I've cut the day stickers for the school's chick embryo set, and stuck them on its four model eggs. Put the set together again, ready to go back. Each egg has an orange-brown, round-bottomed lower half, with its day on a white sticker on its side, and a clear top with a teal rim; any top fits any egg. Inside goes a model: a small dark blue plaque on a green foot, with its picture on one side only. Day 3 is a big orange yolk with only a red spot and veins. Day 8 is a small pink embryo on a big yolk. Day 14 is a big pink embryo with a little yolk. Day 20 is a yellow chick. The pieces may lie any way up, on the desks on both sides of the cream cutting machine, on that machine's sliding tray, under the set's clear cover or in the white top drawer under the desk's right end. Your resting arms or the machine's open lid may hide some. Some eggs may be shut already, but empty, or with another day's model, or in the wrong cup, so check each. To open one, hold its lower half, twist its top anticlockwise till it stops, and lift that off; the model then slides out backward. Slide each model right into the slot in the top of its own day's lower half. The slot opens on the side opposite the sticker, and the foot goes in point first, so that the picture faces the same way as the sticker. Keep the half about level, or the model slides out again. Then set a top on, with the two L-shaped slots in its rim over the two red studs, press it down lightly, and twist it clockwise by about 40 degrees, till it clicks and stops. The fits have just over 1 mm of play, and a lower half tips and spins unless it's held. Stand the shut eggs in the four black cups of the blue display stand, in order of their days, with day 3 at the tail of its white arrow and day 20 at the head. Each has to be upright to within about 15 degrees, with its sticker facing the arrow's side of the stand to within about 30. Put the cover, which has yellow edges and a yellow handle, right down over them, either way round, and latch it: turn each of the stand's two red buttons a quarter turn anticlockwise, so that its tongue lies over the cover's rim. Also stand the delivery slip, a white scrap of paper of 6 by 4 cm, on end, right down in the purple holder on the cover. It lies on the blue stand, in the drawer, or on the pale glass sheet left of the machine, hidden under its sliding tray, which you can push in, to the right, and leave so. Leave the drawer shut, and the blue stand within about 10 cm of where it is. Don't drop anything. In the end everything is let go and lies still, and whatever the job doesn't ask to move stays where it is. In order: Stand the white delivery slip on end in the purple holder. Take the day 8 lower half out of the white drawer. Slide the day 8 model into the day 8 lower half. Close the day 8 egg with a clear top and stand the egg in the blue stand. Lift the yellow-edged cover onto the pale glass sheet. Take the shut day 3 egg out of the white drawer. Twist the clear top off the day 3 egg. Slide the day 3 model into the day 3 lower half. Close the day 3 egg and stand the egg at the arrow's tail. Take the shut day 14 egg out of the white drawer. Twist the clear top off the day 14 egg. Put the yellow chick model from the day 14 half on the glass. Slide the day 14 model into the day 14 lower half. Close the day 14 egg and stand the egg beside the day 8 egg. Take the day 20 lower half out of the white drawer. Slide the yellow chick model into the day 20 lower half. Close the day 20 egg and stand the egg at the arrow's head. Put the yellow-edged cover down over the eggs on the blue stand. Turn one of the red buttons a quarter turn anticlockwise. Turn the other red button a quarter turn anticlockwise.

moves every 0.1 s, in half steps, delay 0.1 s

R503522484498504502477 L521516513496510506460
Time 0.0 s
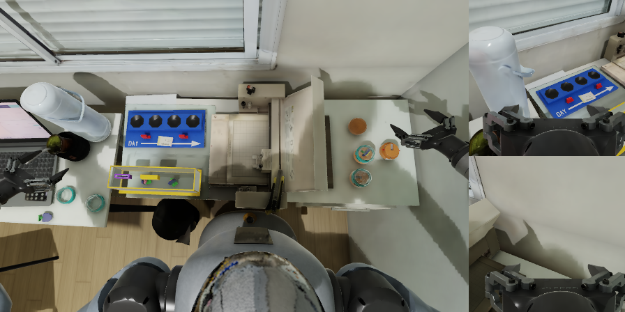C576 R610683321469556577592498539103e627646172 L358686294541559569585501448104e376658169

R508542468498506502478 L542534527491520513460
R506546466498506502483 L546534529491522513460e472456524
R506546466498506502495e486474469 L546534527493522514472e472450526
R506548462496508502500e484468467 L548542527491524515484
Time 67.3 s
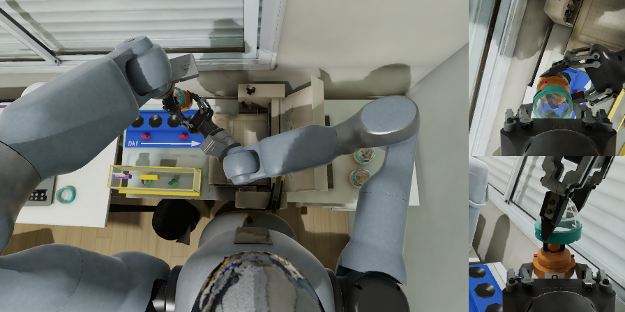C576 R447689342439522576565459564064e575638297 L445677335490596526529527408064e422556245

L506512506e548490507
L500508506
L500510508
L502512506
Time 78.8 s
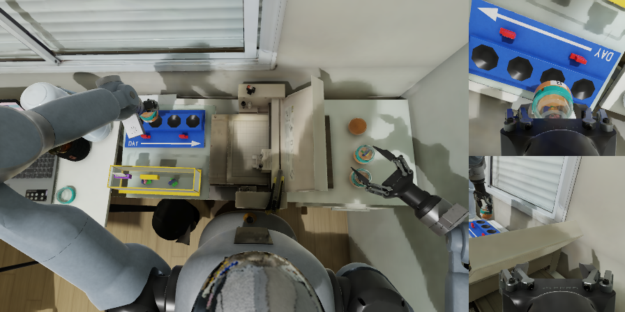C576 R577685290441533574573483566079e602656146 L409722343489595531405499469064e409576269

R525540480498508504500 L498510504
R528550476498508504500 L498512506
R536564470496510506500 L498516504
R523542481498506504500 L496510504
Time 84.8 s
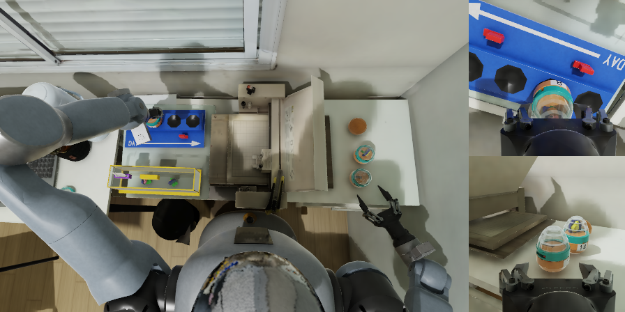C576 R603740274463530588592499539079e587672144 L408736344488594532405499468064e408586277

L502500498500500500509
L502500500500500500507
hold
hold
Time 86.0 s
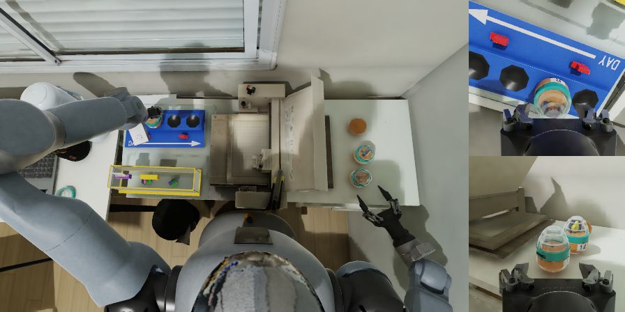C576 R603740274463530588592499539079e587672144 L409729341488594531406499467072e407580271

L501424444497468480500e450458407
L500432438495468480500e450466405
L500444434493466482500
L500446436493466484500
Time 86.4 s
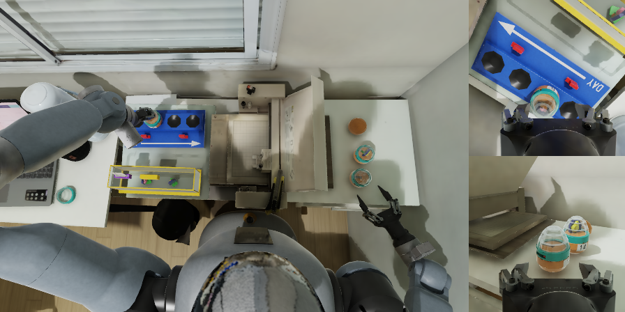C576 R603740274463530588592499539079e587672144 L409714329494596526417510446072e400571255

L498456434493468486500
L498462434493468488500
L501480456494480492500e483494453
L503484456494478494500e483496455
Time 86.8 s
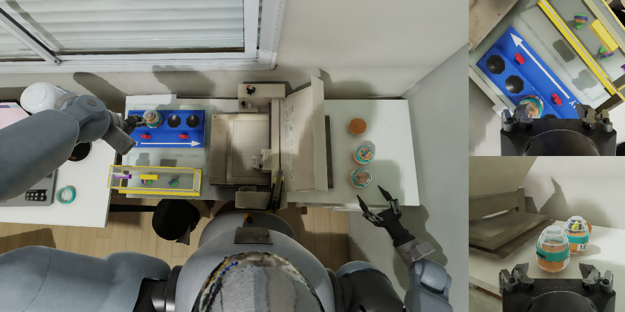C576 R603740274463530588592499539079e587672144 L409706317498598520432513428072e398566241

L508480442493468492500
L507484458494480494500
L507486458494480496500
L509484444492468494500
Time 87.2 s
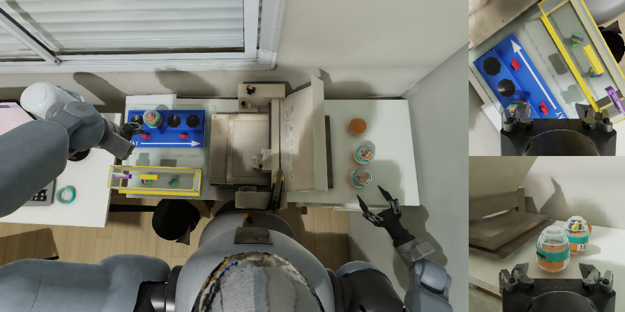C576 R603740274463530588592499539079e587672144 L410703308500599515446513417072e397565233

L512480435490464495500
L512482433488464497500
L514486437488464497500e506490460
L514490437490464499500e502494464
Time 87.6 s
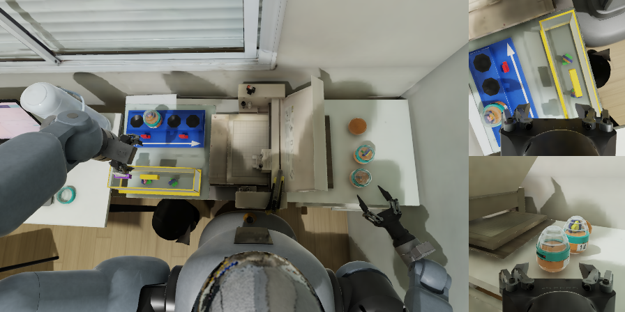C576 R603740274463530588592499539079e587672144 L413699295500600508470507405072e399561226

L510496463494478500500
L506512470494482500500
L506522472492478500500
L506526470492478500500
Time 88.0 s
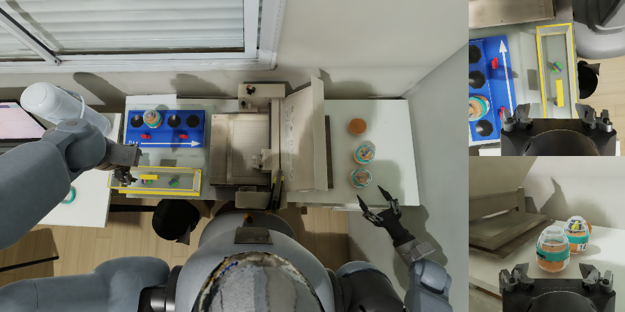C576 R603740274463530588592499539079e587672144 L415700287500600502488502401072e400561223

L503524484496488500500
L500522494
L500522498
L498518498
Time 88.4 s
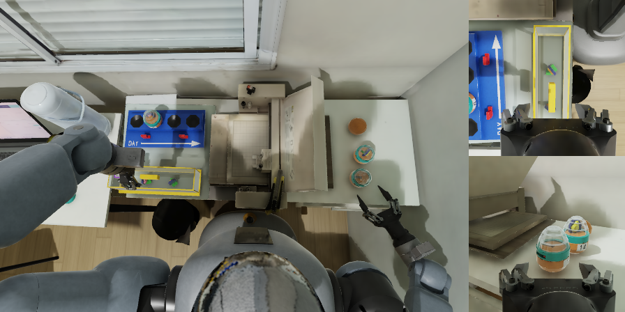C576 R603740274463530588592499539079e587672144 L416704284500600500495500400072e399561226

L500516498
L500514498
L500514498
L498514500
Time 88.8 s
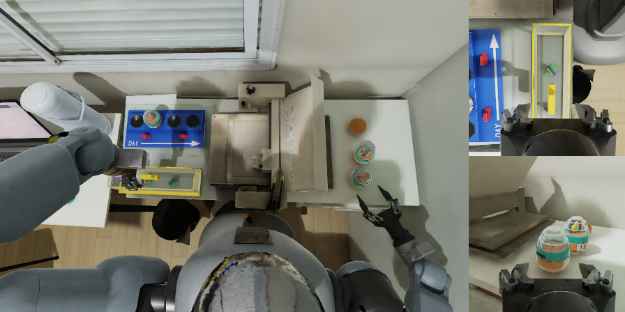C576 R603740274463530588592499539079e587672144 L416707284500600499495499400072e398563228

L498510500
L500504500
hold
Le490506495
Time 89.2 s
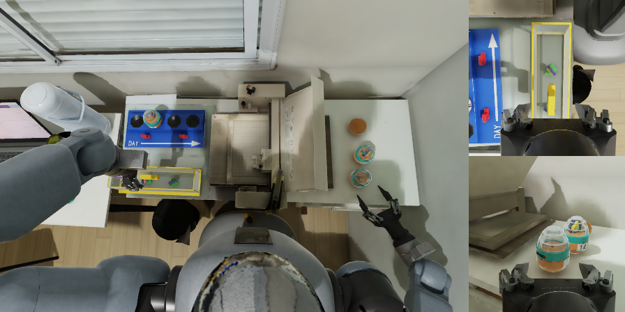C576 R603740274463530588592499539079e587672144 L415709284500600499495499400072e397563230

Le490506495
hold
hold
hold
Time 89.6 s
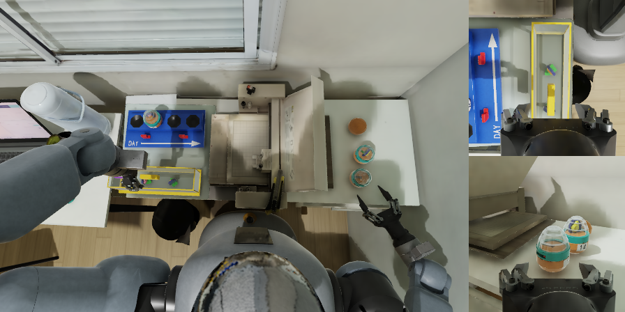C576 R603740274463530588592499539079e587672144 L415709284500600499496499400072e396564230

L496524502502502500463
L494544502502502500463
L496538494498500498472
L498530494498500500490
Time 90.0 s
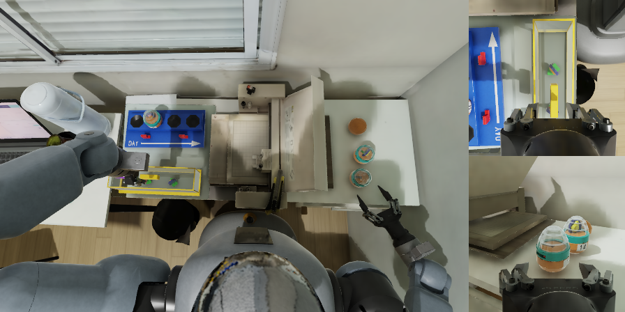C576 R603740274463530588592499539079e587672144 L415713285500600501494501400041e394566233

L498530500
L498530500
L498518500
L498514502e486514505
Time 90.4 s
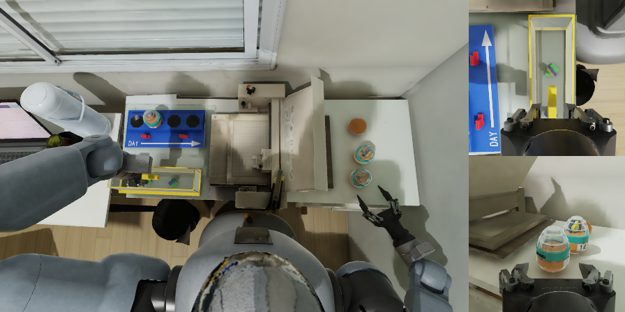C576 R603740274463530588592499539079e587672144 L415719284500600500494500400035e392569237

L498514502e486514505
L500514502
L498514502
L498514502
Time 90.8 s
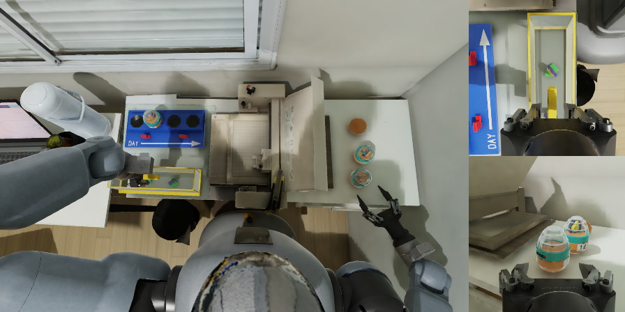C576 R603740274463530588592499539079e587672144 L415721284500600500494500400035e391571239

L498514502
L498512504
L498506502
hold
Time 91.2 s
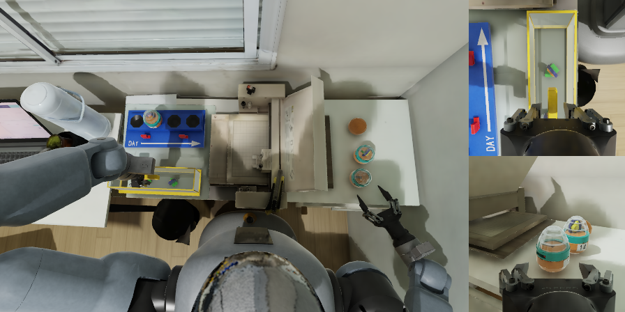C576 R603740274463530588592499539079e587672144 L415724284500600500494500400035e390572241

hold
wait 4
L498500502500500500466
L498500500500500500466
L500500500500500500476
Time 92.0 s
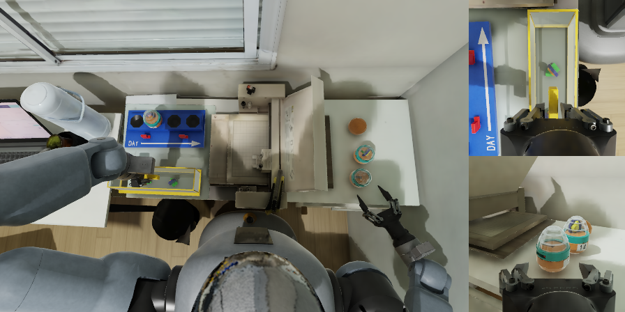C576 R603740274463530588592499539079e587672144 L415724284500600500494500400019e390572240

L500500500500500500488
L500500500500500500487
L500500500500500500487
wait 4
L500468500
L500436500
L500402504
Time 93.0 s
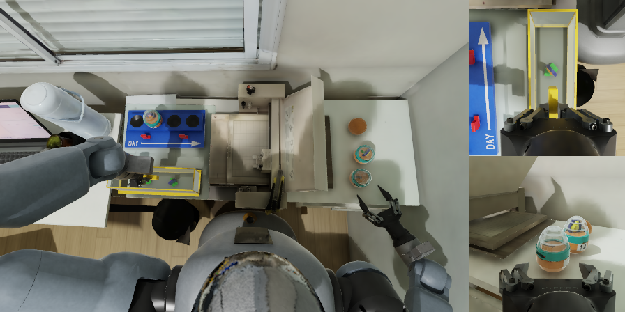C576 R603740274463530588592499539079e587672144 L415720284500600499494499400014e391570237

L498386504502498500490
L462404498504482502490e517472393
L428430492506466502490e506490402
L417460489504460502490
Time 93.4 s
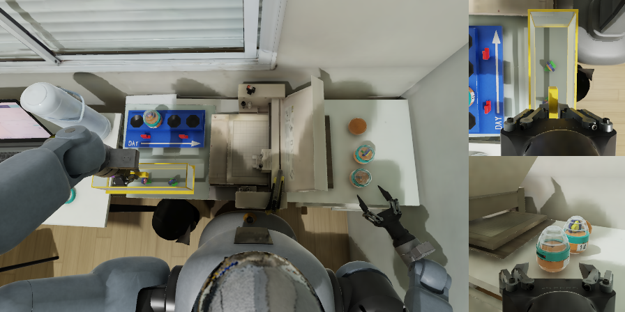C576 R603740274463530588592499539079e587672144 L411701282500600500502500400014e396563220

L422476491504464502490
L440488494502474502490
L440494492502472502490
L432498490502466502490
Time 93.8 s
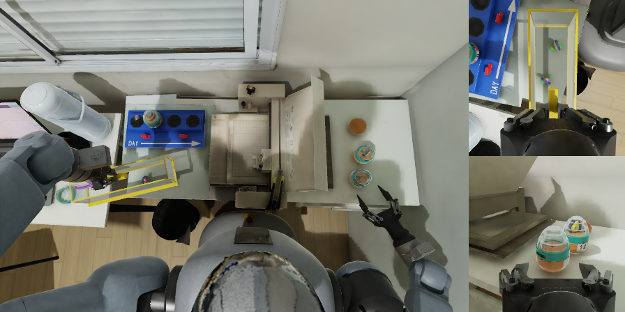C576 R603740274463530588592499539079e587672144 L397698280499600501524501403014e397562211

L448496495502476502490
L454498497502476500490e487510485
L446504495502466500490e483514485
L432508490502458500490
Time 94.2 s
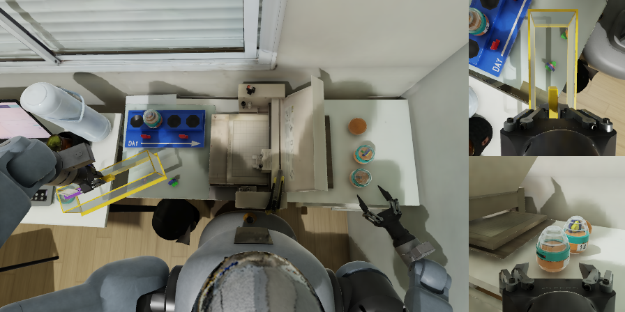C576 R603740274463530588592499539079e587672144 L387698278498600501543502410014e395564209

L436506494504460500490
L438508492502460500490
L440510492500460500490
L444512495500460500490
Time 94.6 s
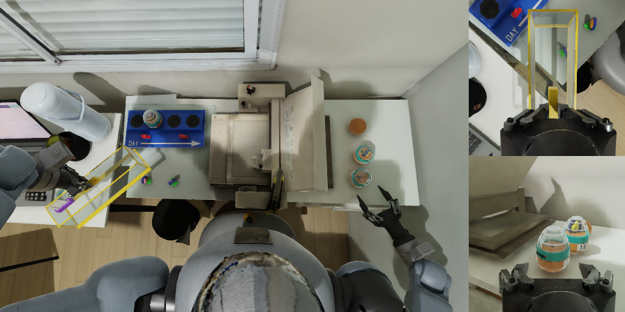C576 R603740274463530588592499539079e587672144 L374701275498600501570502428014e392566208

L444514493500460500490e501498524
L448516493500460500490e504494532
L446516491500462500490
L448518493500462500490
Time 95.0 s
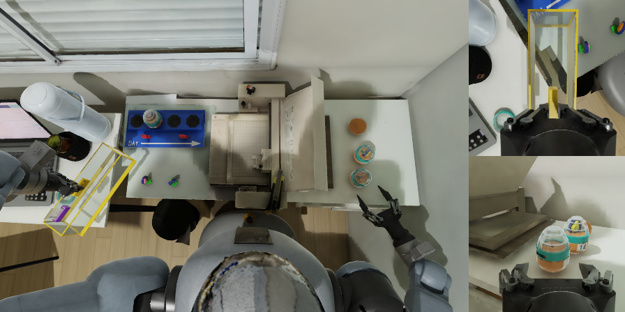C576 R603740274463530588592499539079e587672144 L366705274499600501585501448014e391567212

L454520493500460500490e500500540
L460524494500460500490e507494555
L458526491498462502490
L468532492498462502490
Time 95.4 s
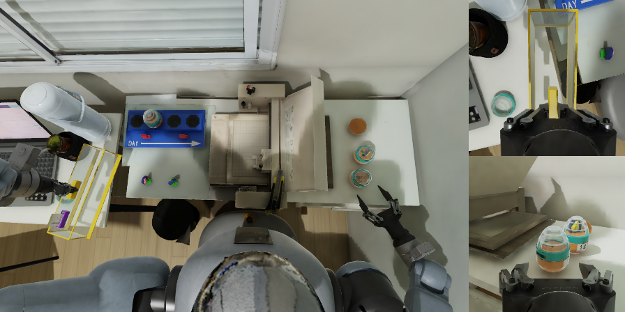C576 R603740274463530588592499539079e587672144 L358710272500600501597500474014e390567219

L480534497498466500490e495508548
L490524499498478498490e512496559
L488518497498492502490
L490514503
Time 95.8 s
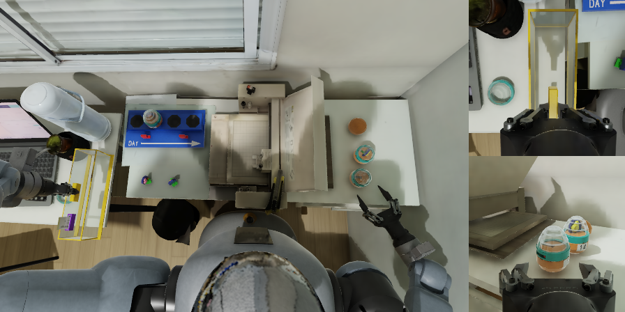C576 R603740274463530588592499539079e587672144 L356716271501600499600499494014e389569227

L498516506e510500539
L500514506e515496545
L494508502
L494508504
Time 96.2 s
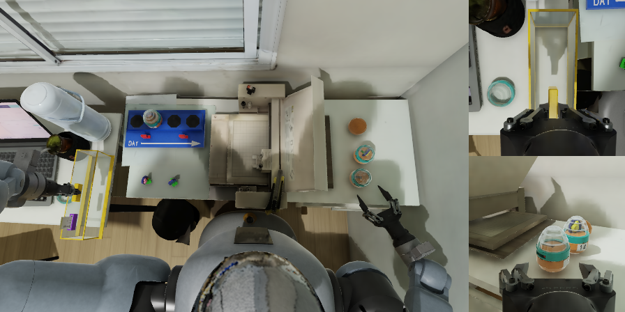C576 R603740274463530588592499539079e587672144 L355720271500600499600500494014e390570233

L496508506
L500510506e508502527
L500504506e512498529
L496498504
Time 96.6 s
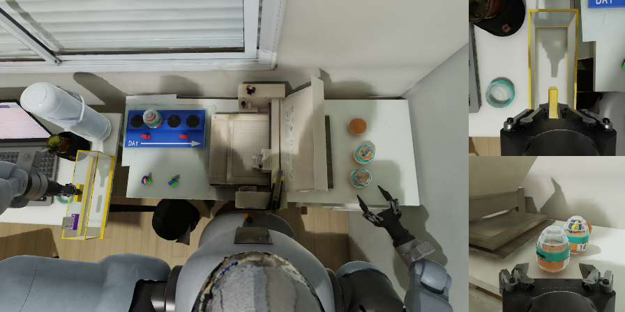C576 R603740274463530588592499539079e587672144 L355722271500600499600500494014e390571235

L498496504
L498496506
L498496506
L498496506
L498496506
L500498504
